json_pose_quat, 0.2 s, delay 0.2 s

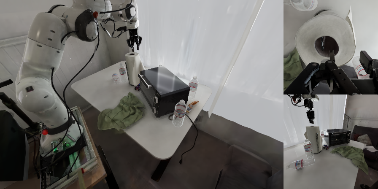R 675 287 317, 0 0 -100, 100 4 0, 48. Camera 157 -580 633, 41 66 -63, 81 -58 -7
{"arm": {"position": [0.675, 0.287, 0.317], "rotation": [0.002, -0.692, -0.722, 0.001], "gripper": 0.048}}

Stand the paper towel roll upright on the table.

{"arm": {"position": [0.677, 0.297, 0.308], "rotation": [0.002, -0.686, -0.728, 0.001], "gripper": 0.049}}
